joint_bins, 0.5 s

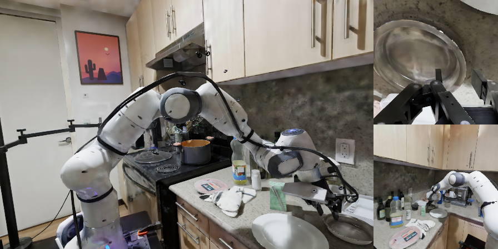R joints -22 44 0 -91 3 159 -33, 741 -297 -14, 39 -13 -91, -8 98 -18, 44. Camera 32 -665 411, 41 90 -11, 90 -42 -6

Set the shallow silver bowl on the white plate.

128 133 128 133 128 128 128 128
